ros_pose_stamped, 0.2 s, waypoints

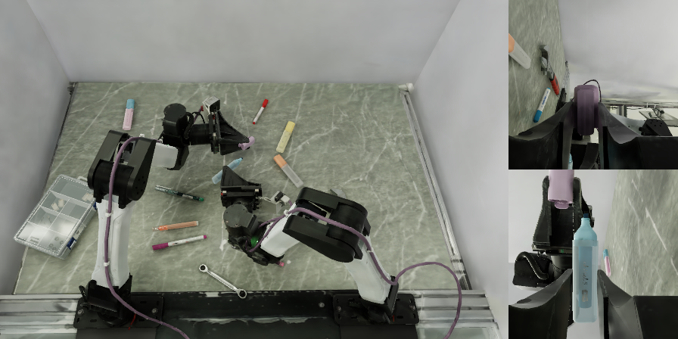R 325 49 105, 100 -3 -5, -5 -7 -100, 23. L 411 11 129, 11 -99 -2, 3 -1 100, 23. Camera -180 15 950, 52 -3 -85, -2 -100 3
right_pose: {position: {x: 0.3245, y: 0.0492, z: 0.1048}, orientation: {x: -0.522, y: 0.501, z: -0.514, w: 0.462}}
right_gripper: {position: 0.0233}
left_pose: {position: {x: 0.4106, y: 0.0107, z: 0.1293}, orientation: {x: 0.711, y: 0.049, z: 0.030, w: 0.701}}
left_gripper: {position: 0.0230}

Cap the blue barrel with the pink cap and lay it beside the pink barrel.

right_pose: {position: {x: 0.3289, y: 0.0580, z: 0.1276}, orientation: {x: -0.500, y: 0.505, z: -0.506, w: 0.488}}
right_gripper: {position: 0.0000}
left_pose: {position: {x: 0.4051, y: 0.0107, z: 0.1322}, orientation: {x: 0.709, y: 0.040, z: 0.026, w: 0.704}}
left_gripper: {position: 0.0000}
